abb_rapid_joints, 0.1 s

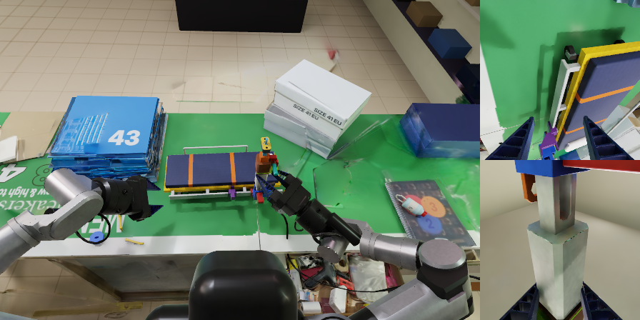R joints 90 -130 -70 -123 -89 -53 84, 448 -113 237, 66 73 18, -74 67 -1, 40. L joints -111 103 -88 -117 -63 -54 134, 410 202 158, 41 -38 -83, 91 20 36, 50. Camera -5 -1 922, 59 -6 -81, -4 -100 4
T_ROB_R: MoveAbsJ [89.6,-129.8,-69.9,-123.2,-89.1,-53.4,84.1], vmax, fine, tool0;
T_ROB_R: g_MoveTo 39.7;
T_ROB_L: MoveAbsJ [-110.9,102.5,-88.0,-116.8,-63.2,-53.8,134.3], vmax, fine, tool0;
T_ROB_L: g_MoveTo 49.5;

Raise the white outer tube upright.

T_ROB_R: MoveAbsJ [90.6,-130.6,-69.5,-122.5,-88.5,-54.6,84.1], vmax, fine, tool0;
T_ROB_R: g_MoveTo 0.0;
T_ROB_L: g_MoveTo 48.3;
